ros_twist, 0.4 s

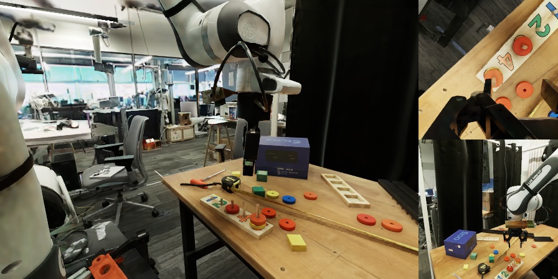R 418 -11 143, -8 8 -99, 77 64 -1, 56. Camera 59 -299 308, 64 74 -21, 75 -66 -3

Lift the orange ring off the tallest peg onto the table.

twist: {linear: {x: 0.004, y: -0.037, z: -0.086}, angular: {x: -0.12, y: -0.08, z: -0.38}}
gripper: {position: 0.056}
